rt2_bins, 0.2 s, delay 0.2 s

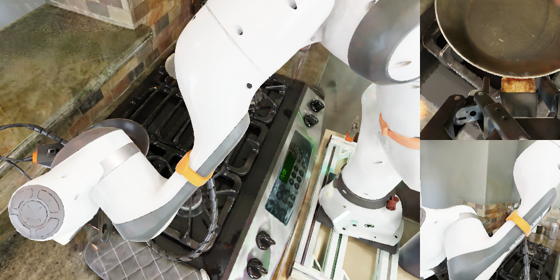R 559 303 88, 35 -45 -82, -80 -60 -1, 60. Camera 189 482 685, 28 -55 -79, -89 -45 0

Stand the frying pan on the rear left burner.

0 121 138 145 128 127 128 0
